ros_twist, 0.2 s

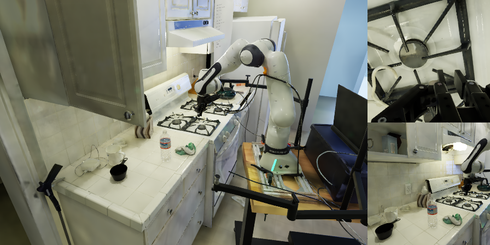R 457 -379 123, 10 -9 -99, 54 84 -2, 20. Camera 339 1113 780, 14 -89 -43, -99 -16 0

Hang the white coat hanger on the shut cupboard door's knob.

twist: {linear: {x: -0.048, y: -0.264, z: 0.001}, angular: {x: -0.08, y: -0.14, z: -0.37}}
gripper: {position: 0.023}
